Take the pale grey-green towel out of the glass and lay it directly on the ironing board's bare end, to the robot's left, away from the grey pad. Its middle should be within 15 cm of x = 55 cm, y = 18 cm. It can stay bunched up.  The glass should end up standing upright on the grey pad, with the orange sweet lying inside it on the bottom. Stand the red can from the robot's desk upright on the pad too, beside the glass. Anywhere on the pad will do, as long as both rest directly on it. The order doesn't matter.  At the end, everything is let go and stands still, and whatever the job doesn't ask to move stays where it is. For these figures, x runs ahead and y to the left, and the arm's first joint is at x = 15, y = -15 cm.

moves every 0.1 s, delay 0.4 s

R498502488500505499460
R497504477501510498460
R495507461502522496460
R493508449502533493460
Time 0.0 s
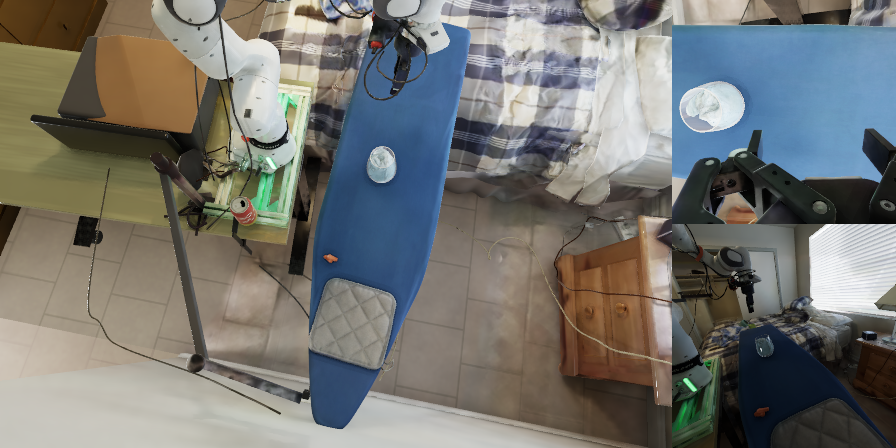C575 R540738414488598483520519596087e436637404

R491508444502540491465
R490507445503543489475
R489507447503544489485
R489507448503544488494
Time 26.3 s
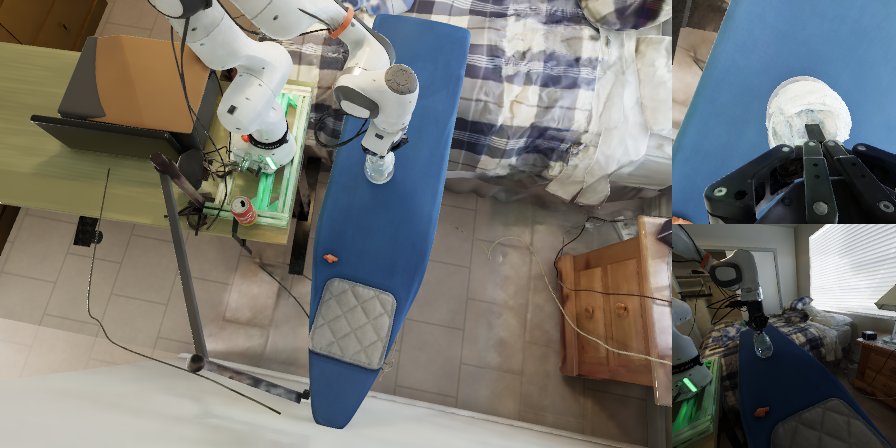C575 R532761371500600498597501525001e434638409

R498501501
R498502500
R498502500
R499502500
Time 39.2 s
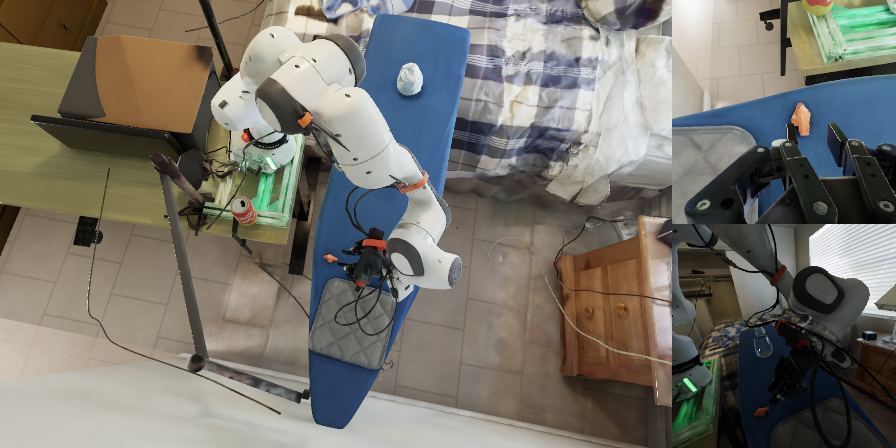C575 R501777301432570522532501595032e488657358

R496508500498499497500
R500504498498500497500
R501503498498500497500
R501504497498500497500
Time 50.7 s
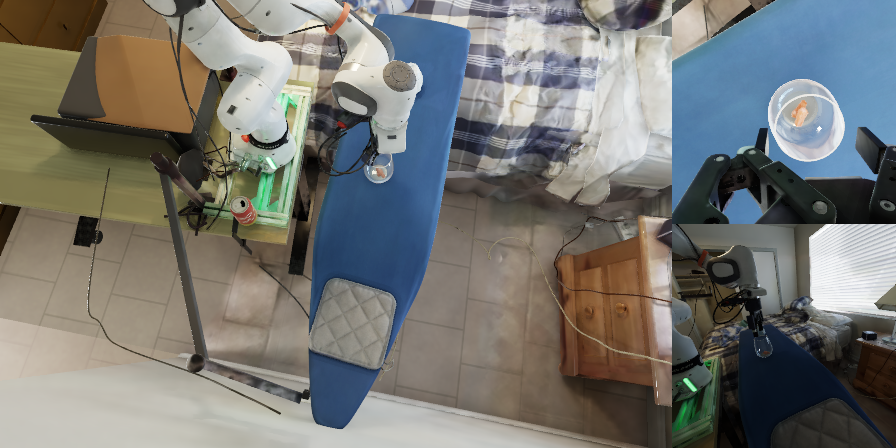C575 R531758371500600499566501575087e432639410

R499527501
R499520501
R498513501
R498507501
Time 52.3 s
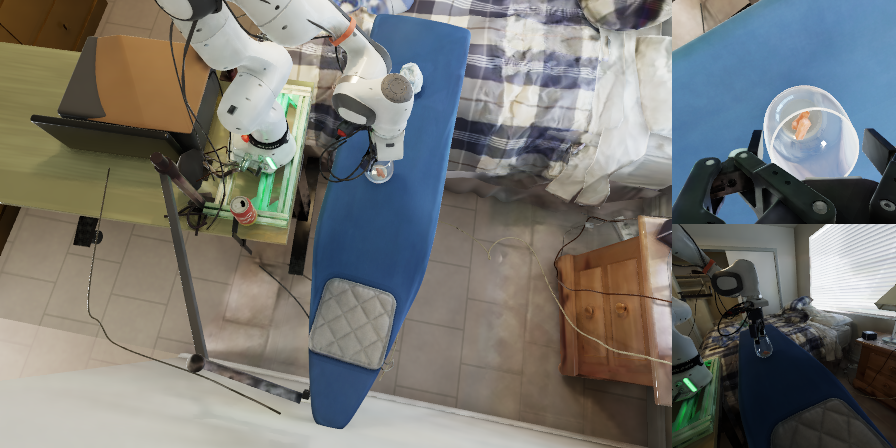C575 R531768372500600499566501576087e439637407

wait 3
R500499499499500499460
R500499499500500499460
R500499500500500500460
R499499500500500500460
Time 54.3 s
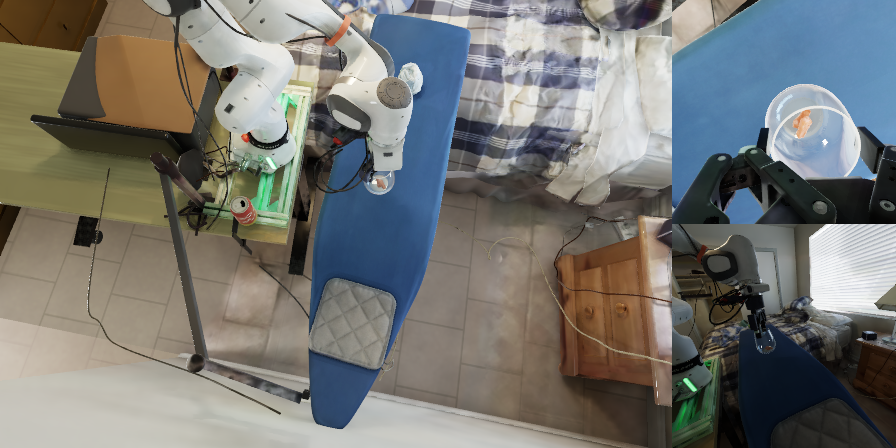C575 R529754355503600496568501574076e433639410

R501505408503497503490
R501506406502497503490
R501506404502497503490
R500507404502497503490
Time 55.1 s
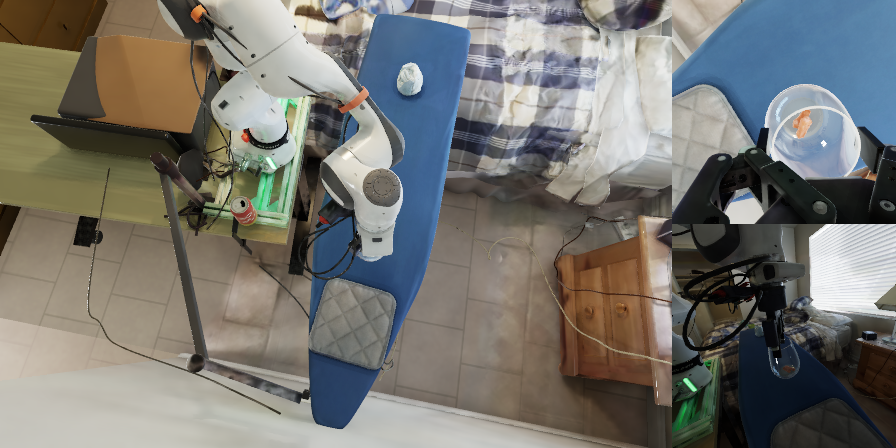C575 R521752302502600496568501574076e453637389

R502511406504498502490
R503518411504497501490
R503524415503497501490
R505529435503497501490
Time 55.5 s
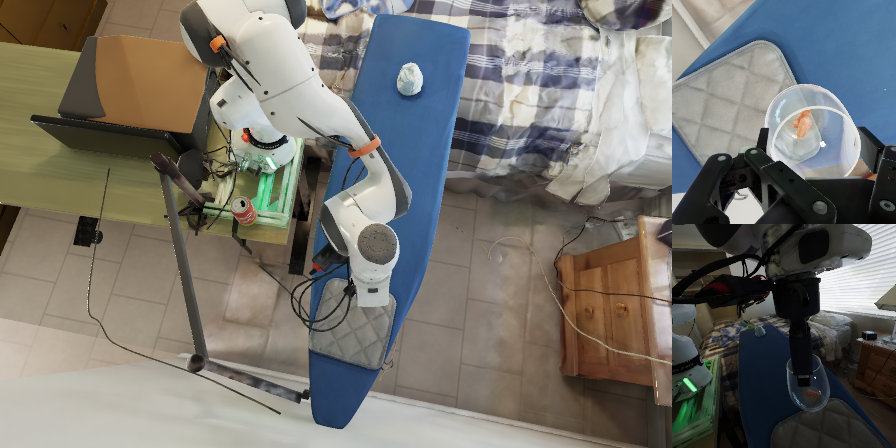C575 R517752276501600495568502573076e464641375

R507531453503497501490
R509528472503497501490
R510523484503497500490
R510514491503497500490
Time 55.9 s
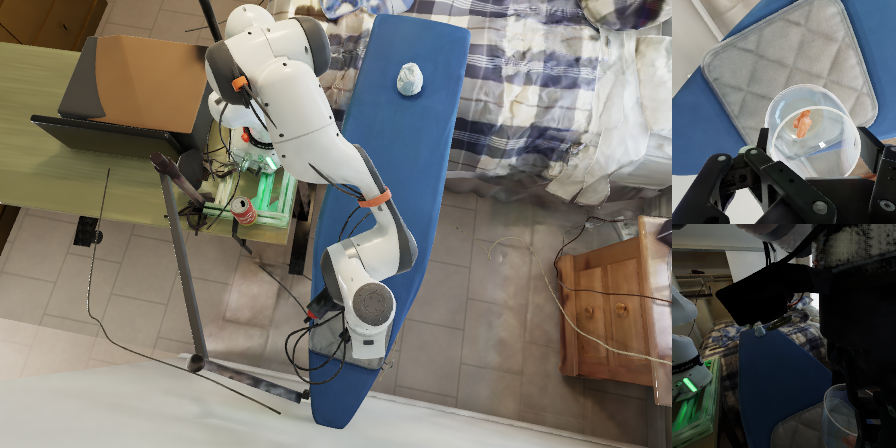C575 R515755255501600496568502573076e472648362

R509507493502498499490
R508504494502498499490
R507504495502498499490
R507505496502498499490
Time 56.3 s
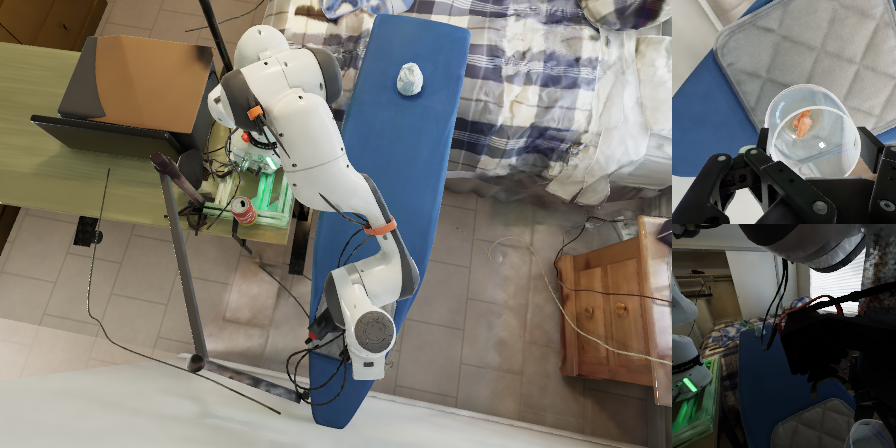C575 R515763247499600497568503574076e476654354

R507505496502498499490
R505505496502498499490
R503504497
R502504498
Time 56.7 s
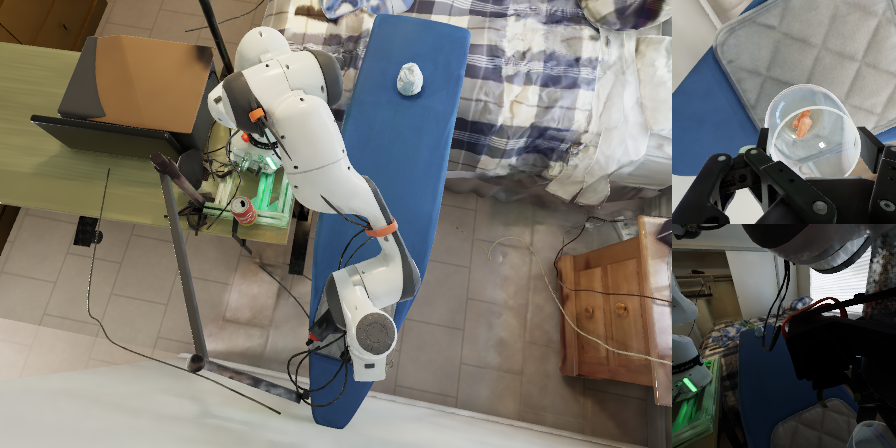C575 R515763247500600497568503574076e477655353

R501504499
R501504499
R500504500
R500503500
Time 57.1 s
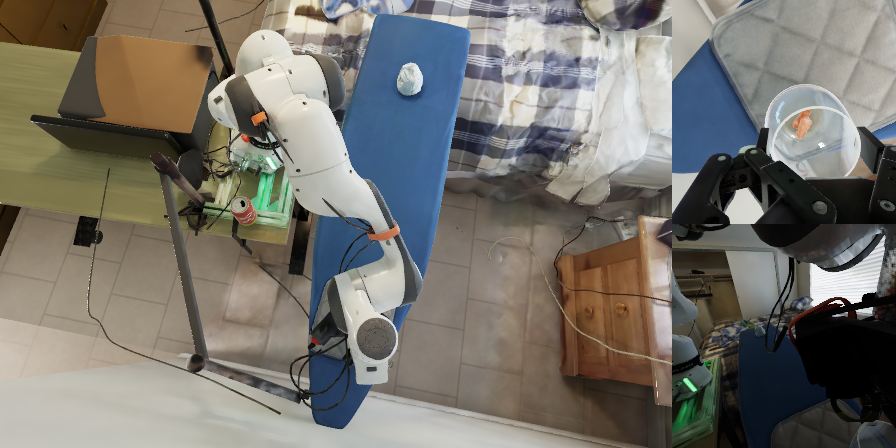C575 R516763246501600499566501575076e477656352

R500503500
R500502500
R500502500500500501514
R500502500500500500511
R500502500500500500511
R499501501500500500506
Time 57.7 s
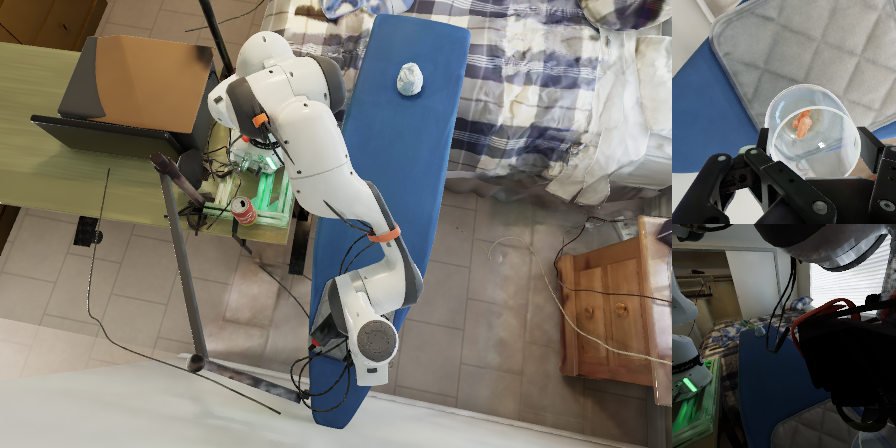C575 R517764245501600499566500575076e478656351

R499497500
R500495500
R500494500
R499496501
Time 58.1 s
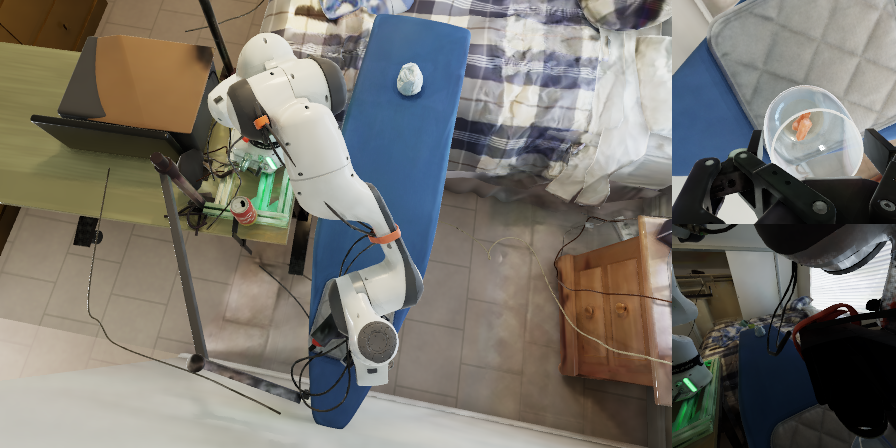C575 R517765246500600500566500575087e478657351

R498497502
R498497502
R498497502
R499498502
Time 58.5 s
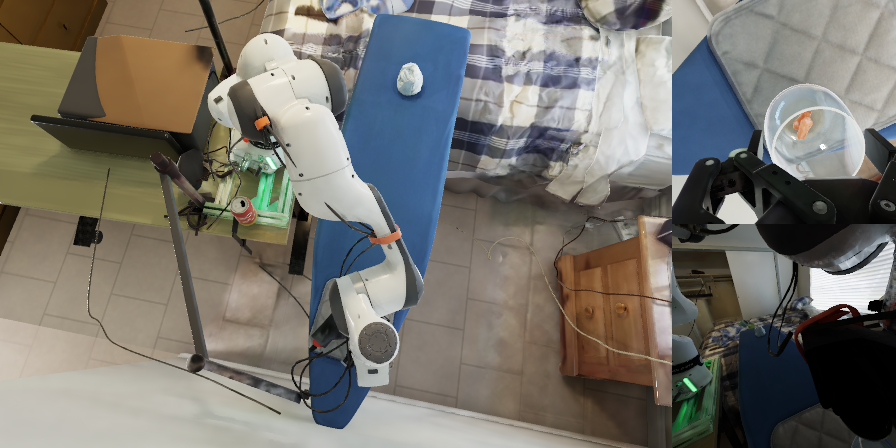C575 R517765245501600499566500575087e478657350

R499499503
R499500503
R498501503
R498501503
R499501503
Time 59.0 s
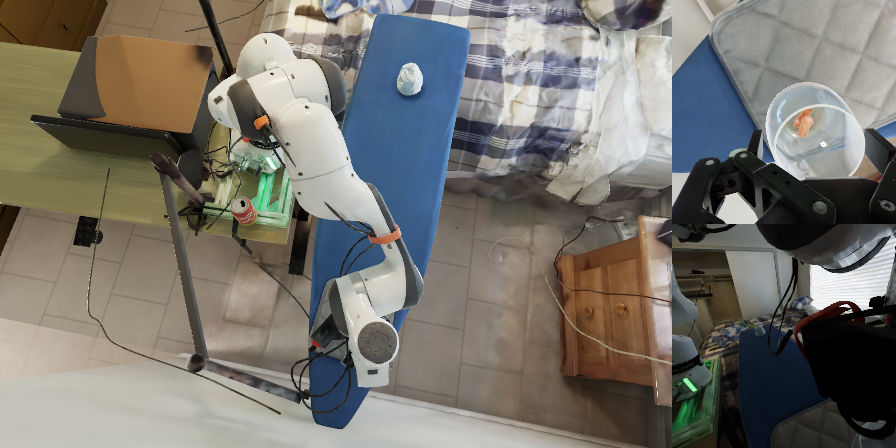C575 R517764245501600499566500575087e478657351

R499500502
hold
hold
hold
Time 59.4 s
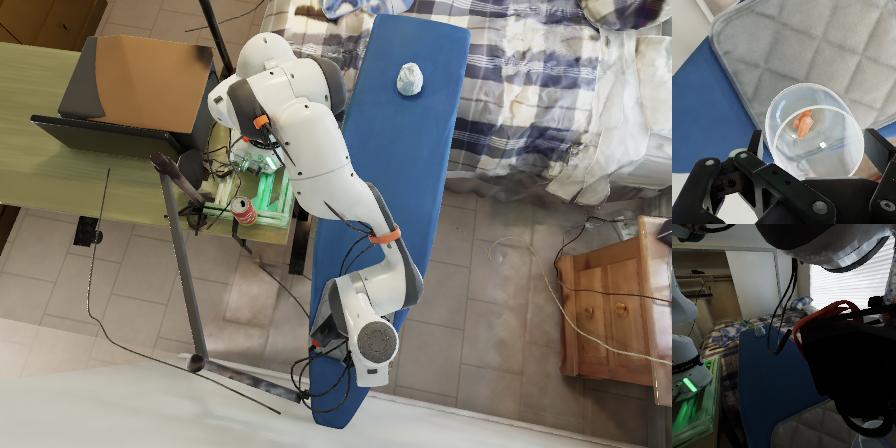C575 R517764245501600499566500575087e478657351

R500490500
R500479500
R497464503
R493452507
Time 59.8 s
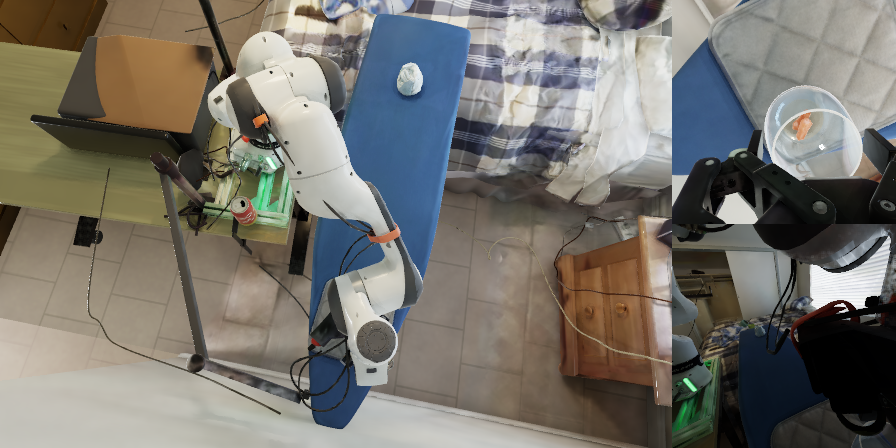C575 R517764246501600499566500575087e478656351

R476455526
R460462542502500503500
R446479559504501506500
R440492570506502507500
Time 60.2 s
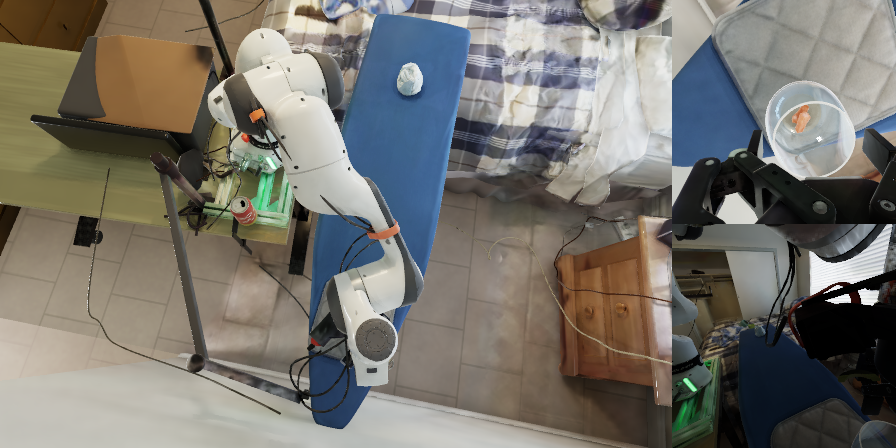C575 R517759246502600498566500575087e476654353

R439501575508503508500
R439506576509504509500
R440506575509504510500
R441505573508504510500
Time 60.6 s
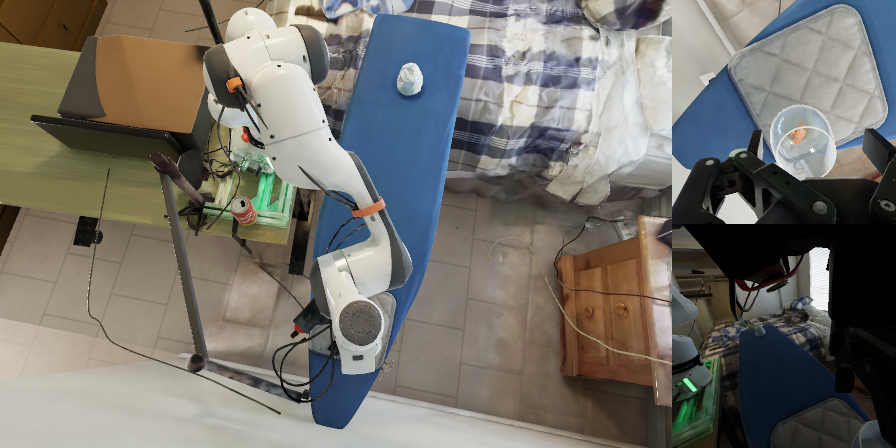C575 R504748257499600500566501576087e468646364

R441504571508505510500
R441503570507505510500
R440502569507505509500
R439502567507505509500
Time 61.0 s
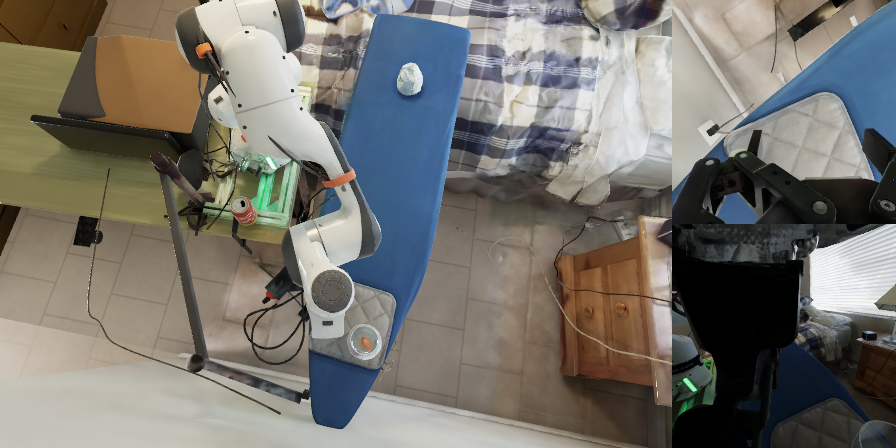C575 R488751275491599509566499575087e459640374

R439501566507505509500
R438501566506505510500
R439502565505505509500
R439503564504505509500
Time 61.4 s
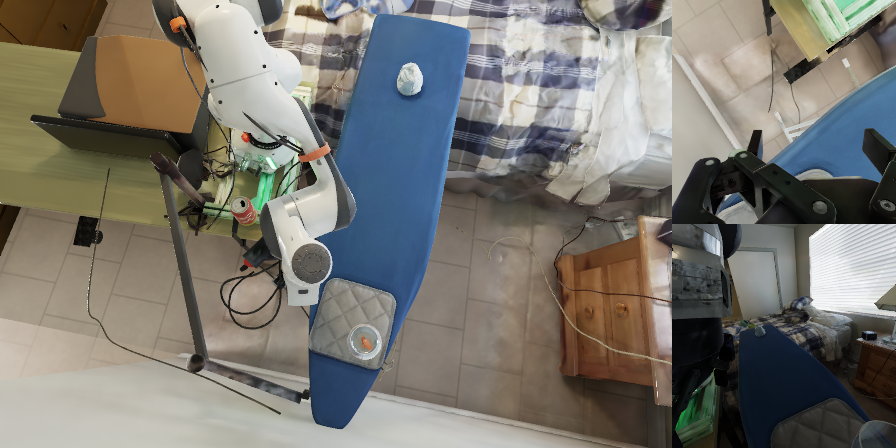C575 R471754296482597518568499573087e449637386

R441507561502505506500
R444511559500504504500
R457516544499504502500
R470519531498503501500
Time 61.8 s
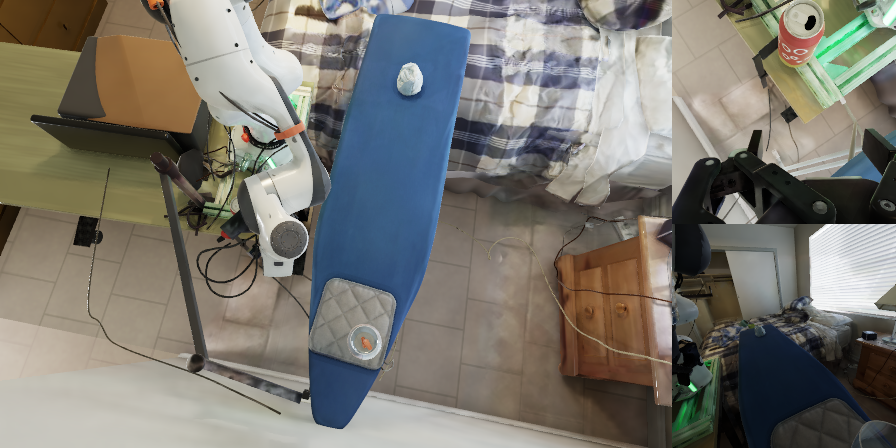C575 R453756316474593527569498572087e440637398

R484513513497503501500
R491506502497502501500
R493500495497503502500
R493497491497503502500
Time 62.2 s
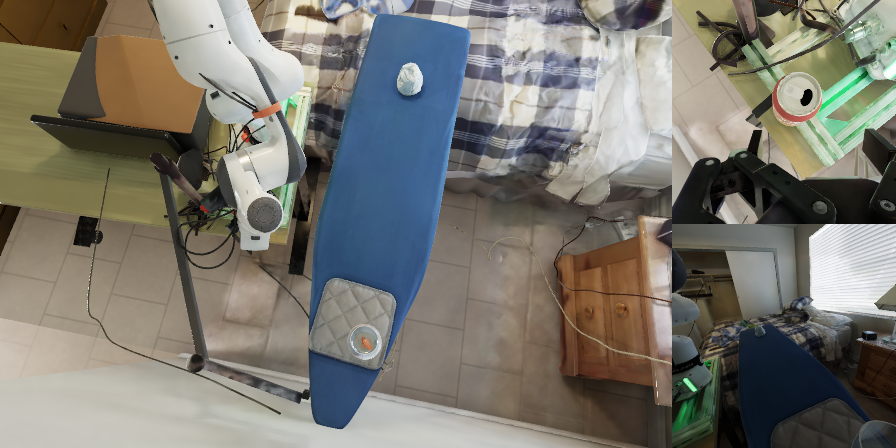C575 R437763335471591531571498571087e433639411

R493496491497503502500
R493496491497503502500
R494496492498503502500
R495496494498502501500
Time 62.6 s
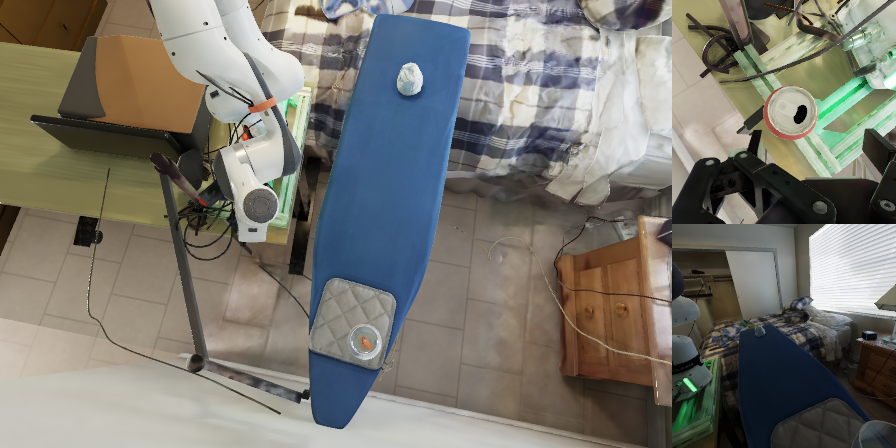C575 R437765338472591531570498571087e432640414

R497496495
R498497497
R500498498
hold
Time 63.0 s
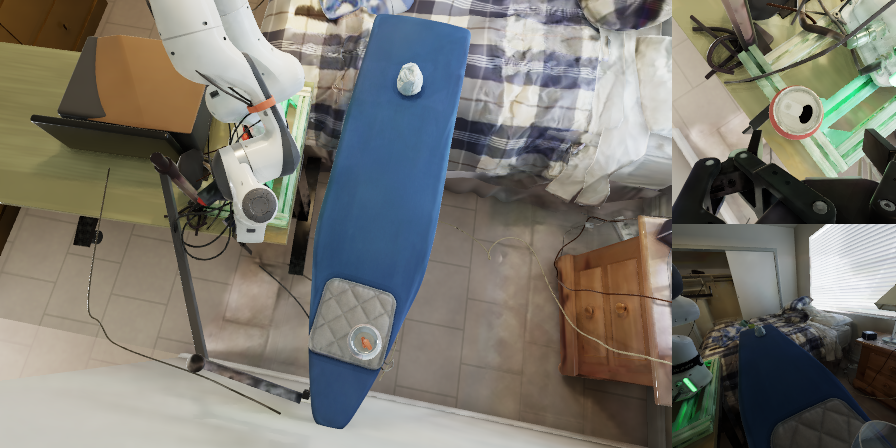C575 R436765336471591529572500570087e431640415

hold
hold
hold
R497509502
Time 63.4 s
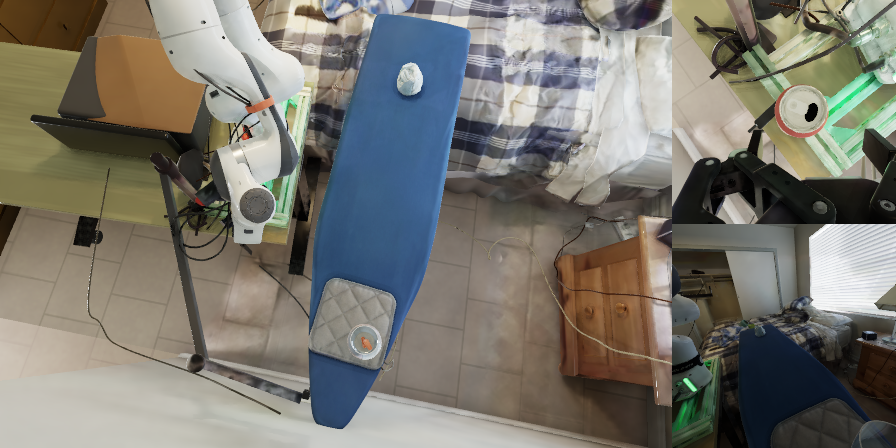C575 R435764335471591528572501569087e431640415

R495517504
R491532508
R488544512
R487546515
R488544515
R491535512
R493529510
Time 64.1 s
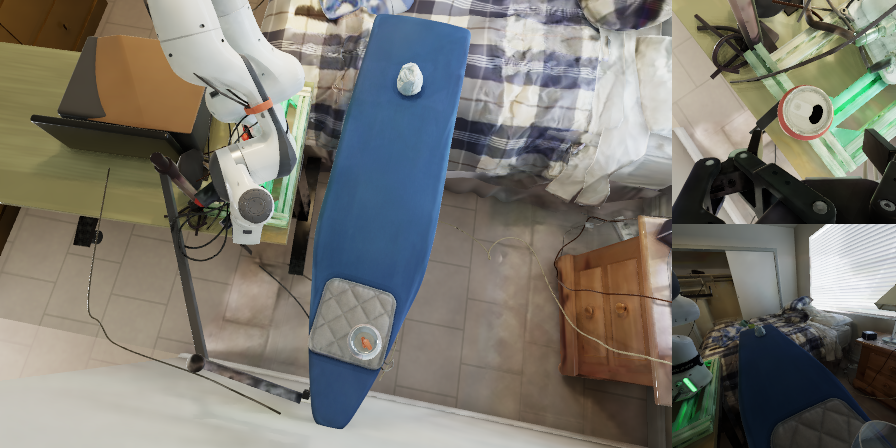C575 R433768336471592528572501570087e432639413

R495519507
R497513505
R499508504
R499507503
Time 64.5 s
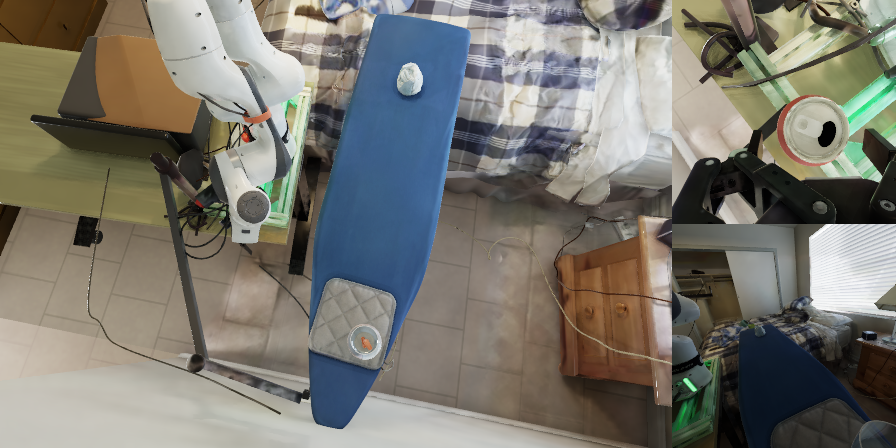C575 R430778339471592528572501570087e434638407

R500506503
R500506503
R500505503
R500504503
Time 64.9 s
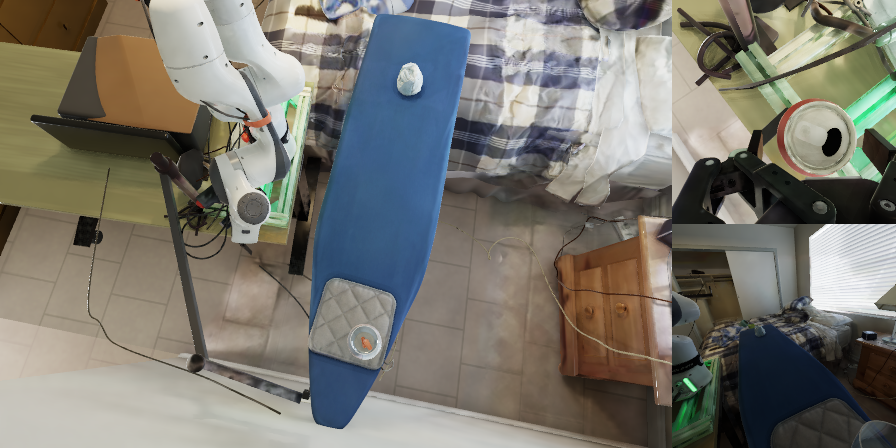C575 R429781340471591529572501570087e435637404

R500502501
hold
hold
R500499500500500500460
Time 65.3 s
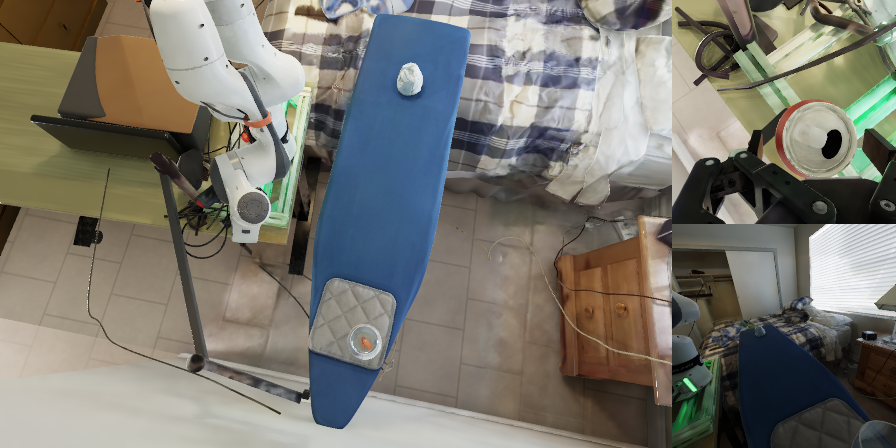C575 R429782340471591529572501569087e436637404

R500499500500500500460
R500499500500500500460
R500499500500500500460
R500499500500500500460
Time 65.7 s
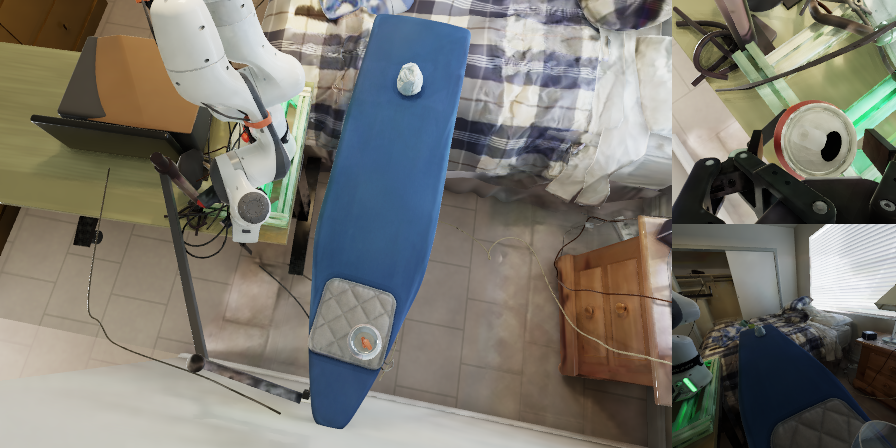C575 R429783341471591529572501569084e436637403

R500499500500500500460
R500488500500500500460
R500476500
R502453497
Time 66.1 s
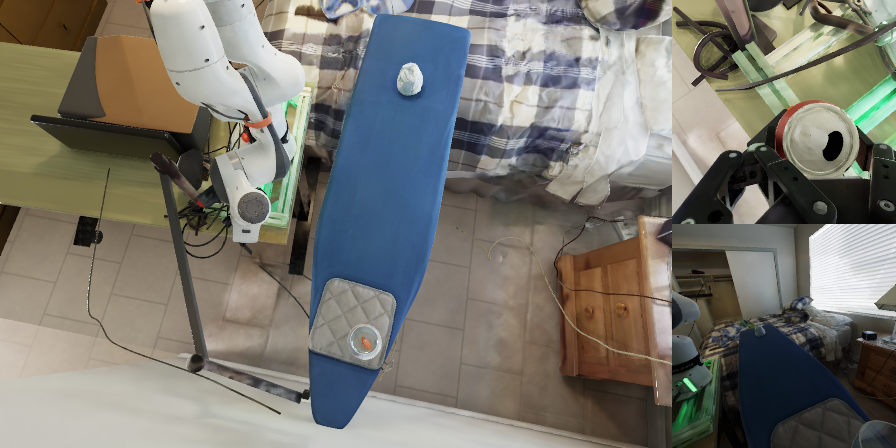C575 R429783341471591529572501569065e436637404

R506433494
R521424483
R535423474
R551440463501499497490
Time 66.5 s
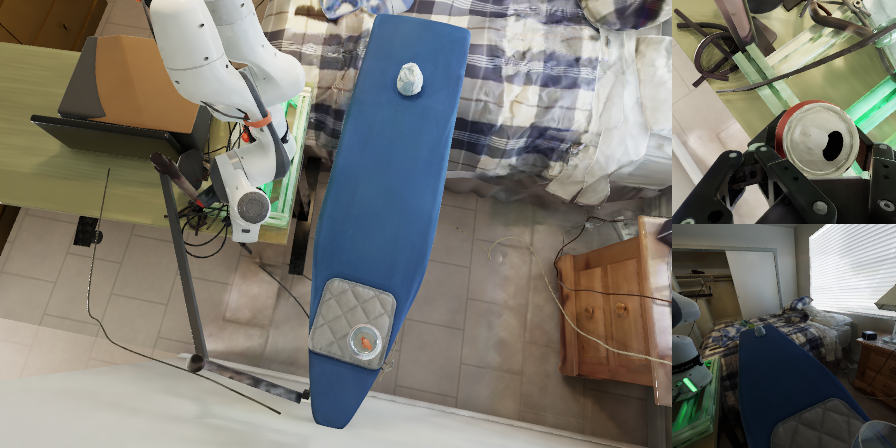C575 R429781341470591529572501569065e435638406

R561456455503498498490
R566475450504498499490
R568488446506499501490
R568496443506500502490
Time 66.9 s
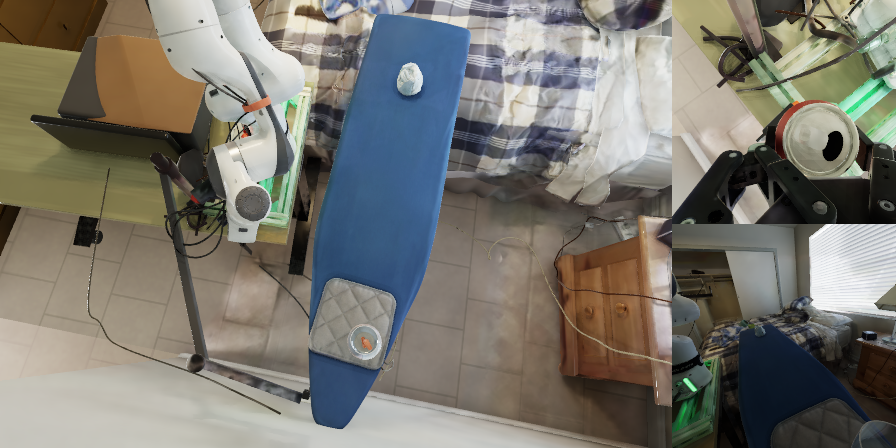C575 R433762334470592527573504568065e432640415

R569500439506501502490
R571501437505501502490
R572502436504500502490
R573502436504500501490
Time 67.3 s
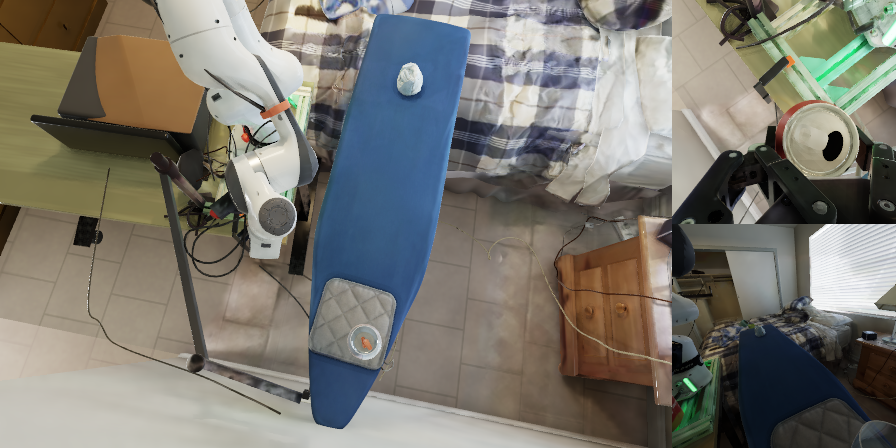C575 R452754319472593525572503570065e438638402

R574501437504500501490
R574502439505501501490
R574503440505500501490
R571509445505500501490
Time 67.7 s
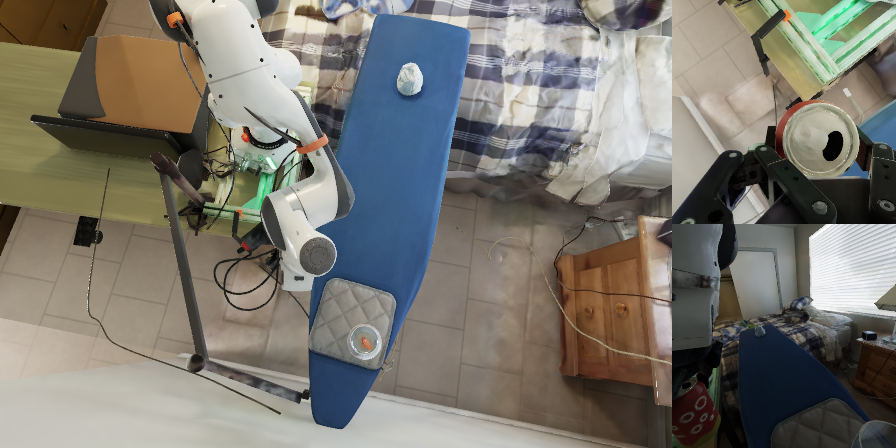C575 R470755301472592525572503569065e452638383

R567514449505500501490
R553518463505500501490
R541519475505500500490
R528516488505500500490
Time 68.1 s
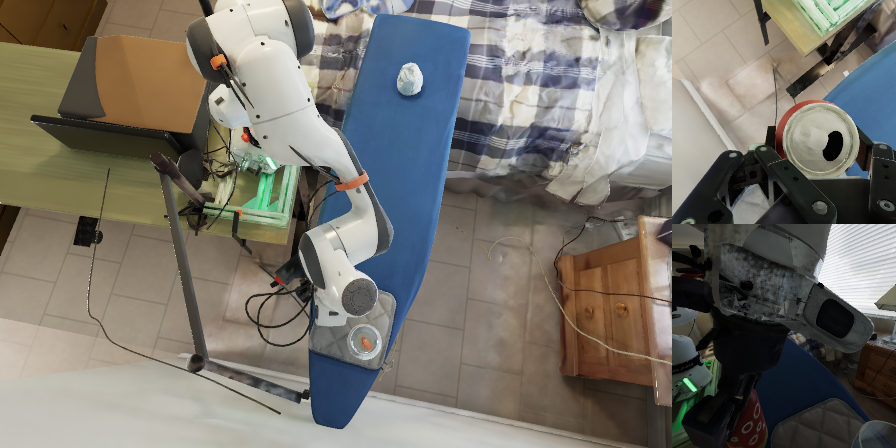C575 R486756285472592525572503569065e466643368

R521512496504500499490
R517503501504500499490
R516501502503500498490
R516501502503500498490
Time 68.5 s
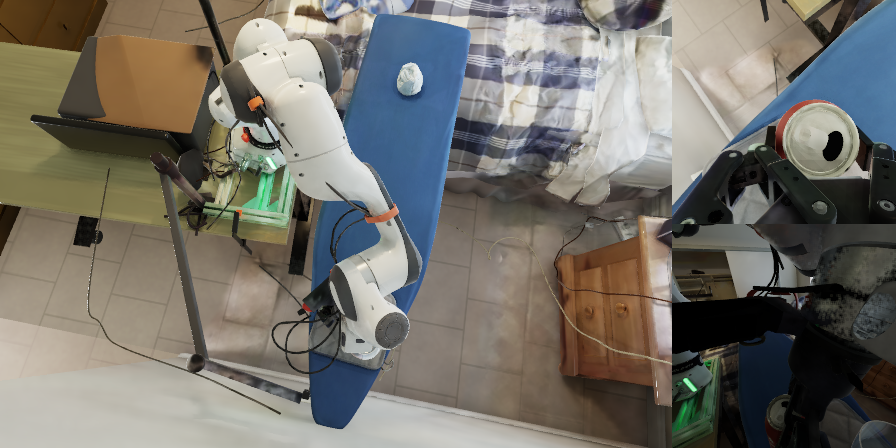C575 R498764272470592526572504569065e477653356

R516501502503500498490
R516501502503500498490
R516501503503500498490
R515502503502499498490
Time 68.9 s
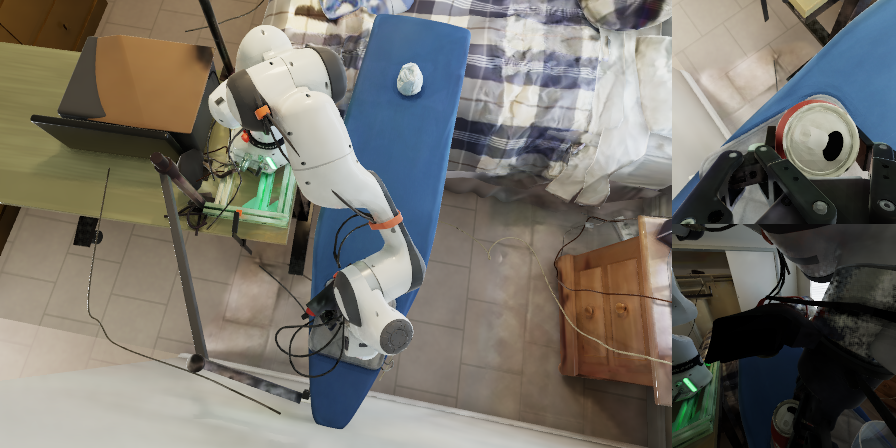C575 R498765272469591527572504569065e478655354

R512502503
R508502503
R504502503
R502502503
R501502503
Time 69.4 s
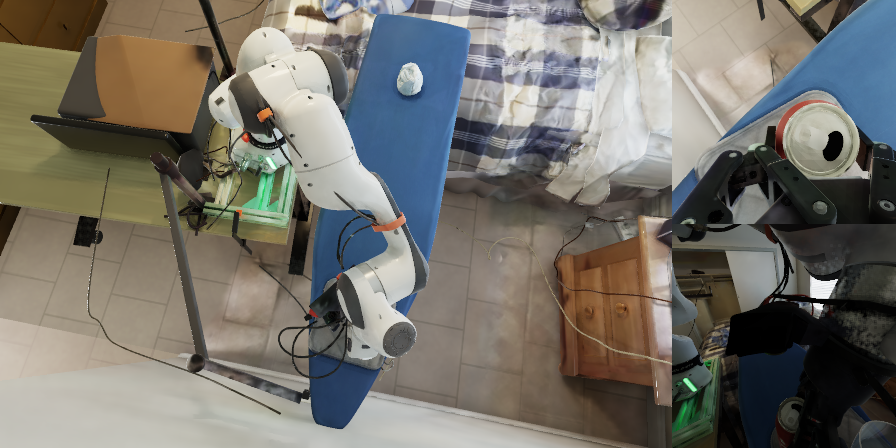C575 R501764272470591528573503569065e479655353

R501501503
R501501503501499499517
R501501503501499499517
R501501503501500499517
R498500502500500500511
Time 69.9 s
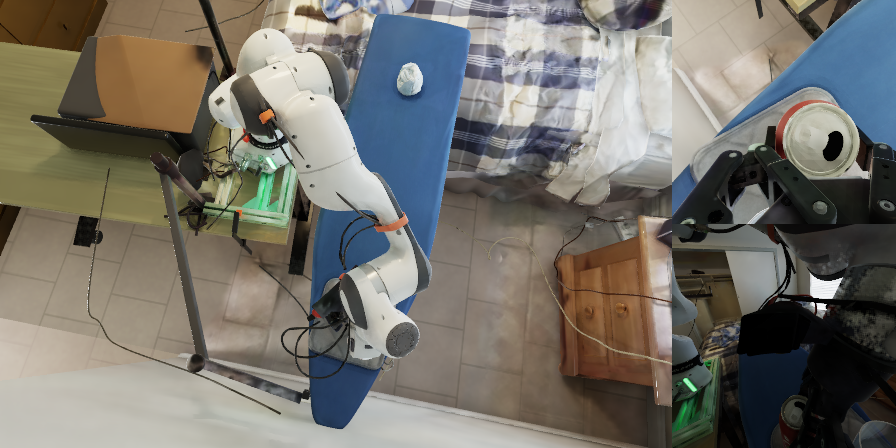C575 R502765272470591529573502569065e480656353

R496486500
R496473499
R496454499
R494437500
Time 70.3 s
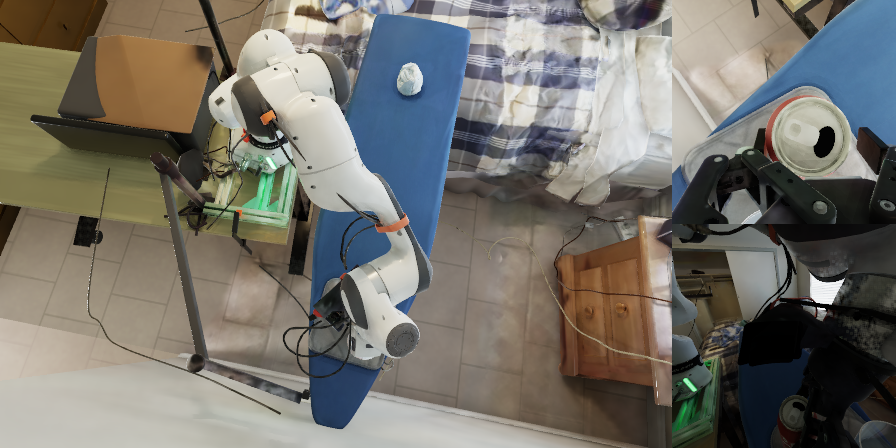C575 R504766273471591530572500569082e480656353

R493434501
R492439501
R491458502
R490476502
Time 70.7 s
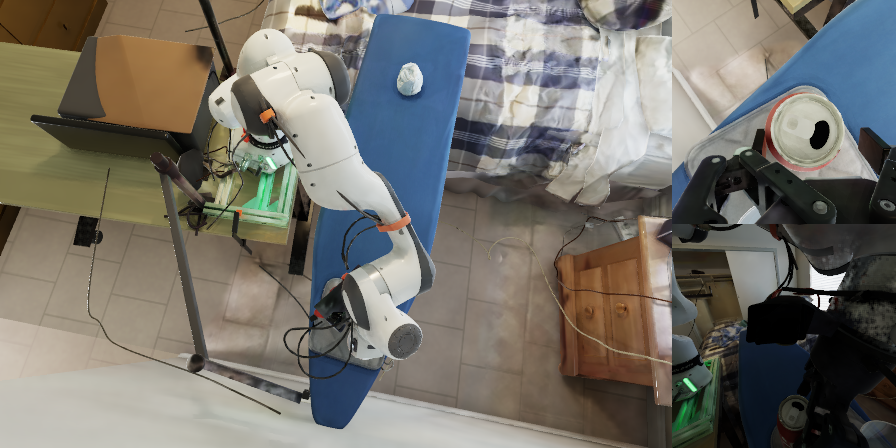C575 R504761272472591530573500569082e480656353

R490488501500499503500
R489494501500499503500
R490494500500499503500
R490494500499499503500
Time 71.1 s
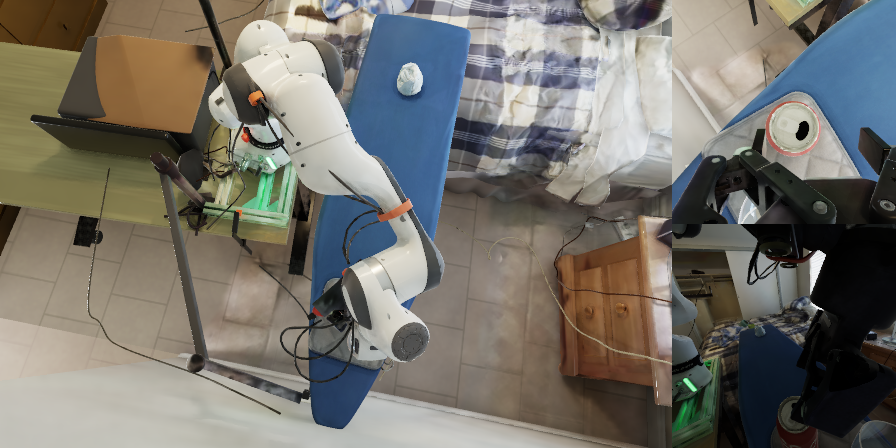C575 R505745272474592530573499568082e477652356

R491494499
R494495500
R497495501
R499496502
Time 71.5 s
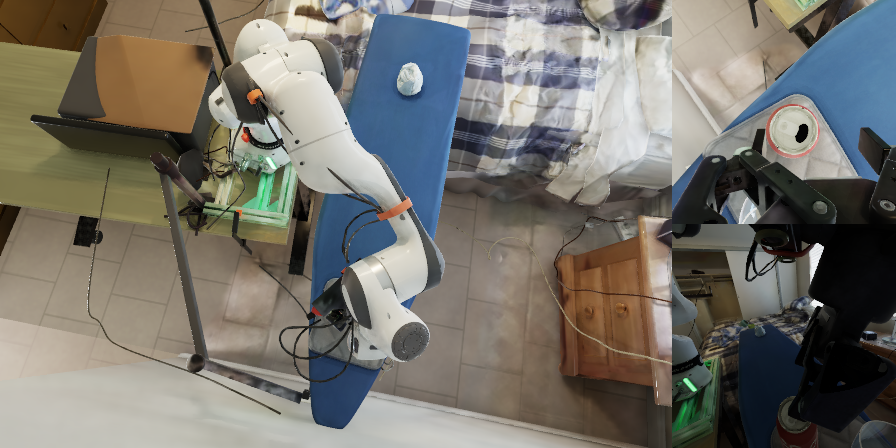C575 R504745273473591530573499569082e477652357

R500497502
hold
hold
R499502501
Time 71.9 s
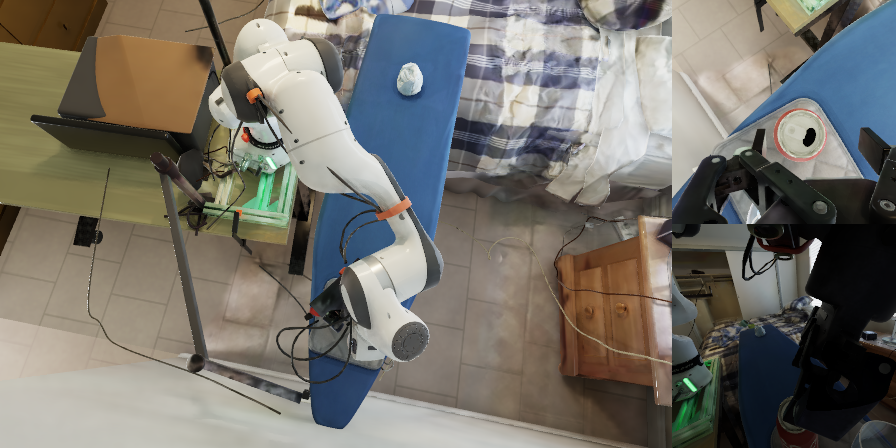C575 R502744272471591529572501569082e477652357

R499502501
R499502501
R500502501
R500502501
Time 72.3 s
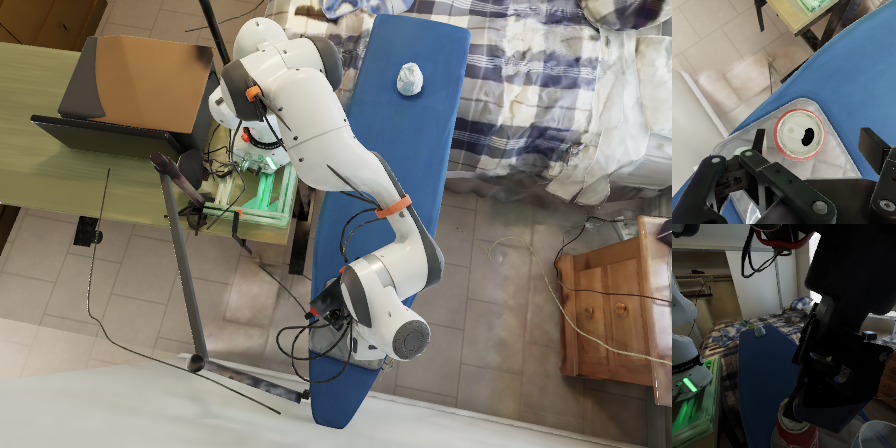C575 R502743272471591529572501569082e476652357

hold
hold
hold
hold
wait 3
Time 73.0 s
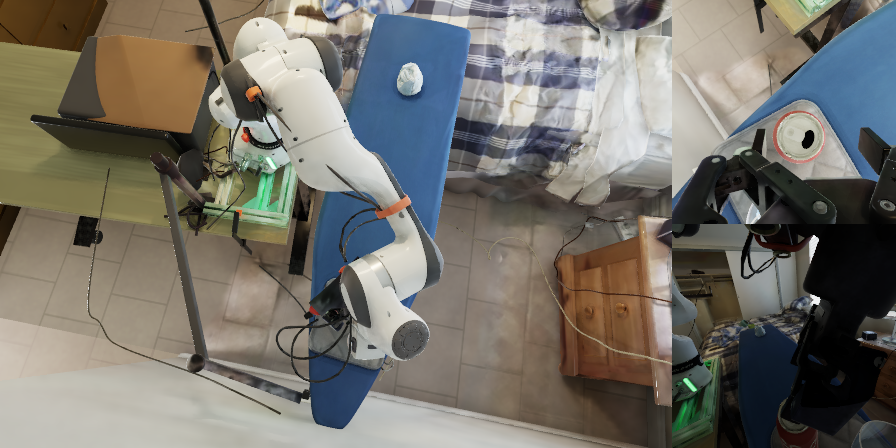C575 R502744273471591529572501569082e476652357

hold
hold
hold
hold
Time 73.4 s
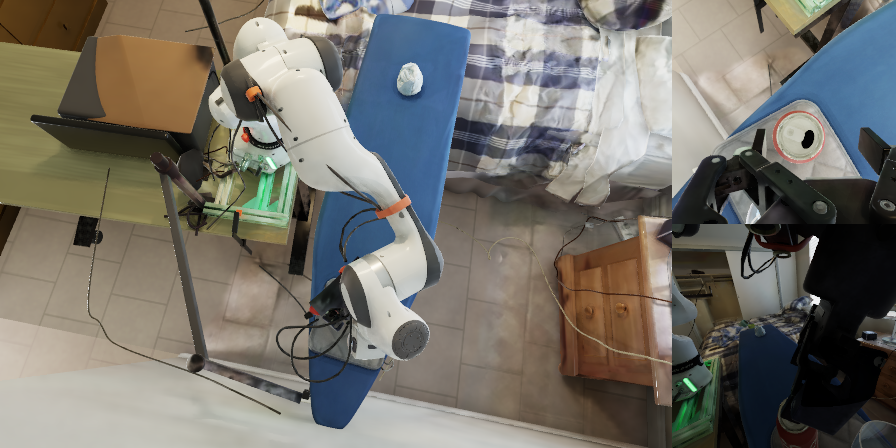C575 R502744273471591529572501569082e476652357

hold
hold
hold
hold
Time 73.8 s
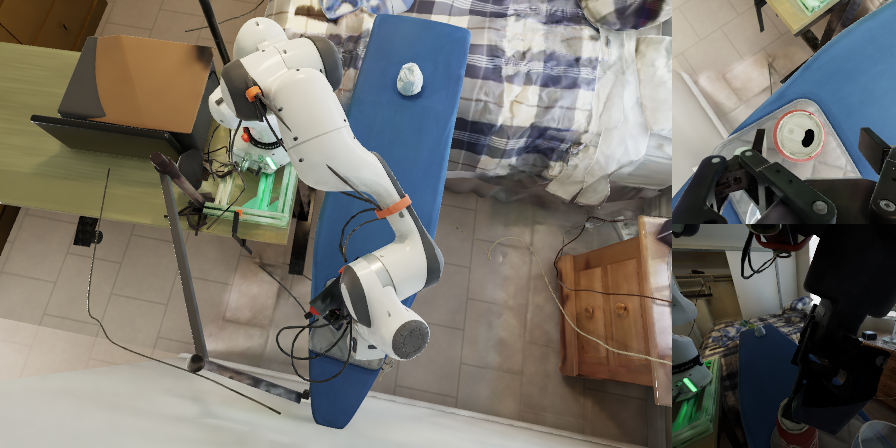C575 R502744273471591529572501569082e476652357

done
